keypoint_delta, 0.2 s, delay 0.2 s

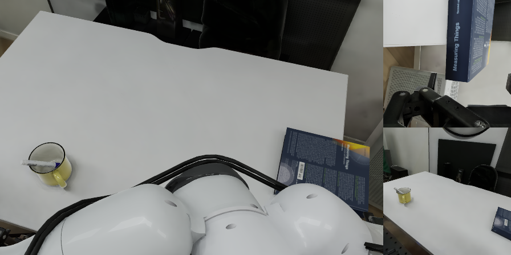R 411 866 307, 11 44 89, 10 -89 44, 89. Camera 931, 0 82 57, 100 0 0

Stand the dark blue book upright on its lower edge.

R496512496508501497516503497
